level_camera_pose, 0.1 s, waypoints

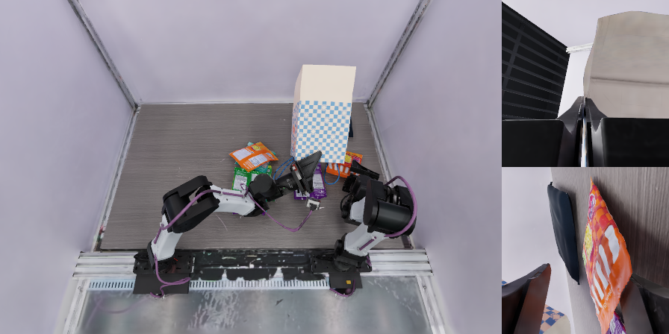R 387 907 504, 43 36 83, -7 93 -36, 65. L 188 660 413, 88 -38 27, 16 80 58, 2. Camera 972, -2 87 50, 100 2 0
R597727376543536583493593464065 L547665353588462527516580558002

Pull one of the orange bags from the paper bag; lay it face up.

R594726370543535583493593464065 L547652355588463529515580558000
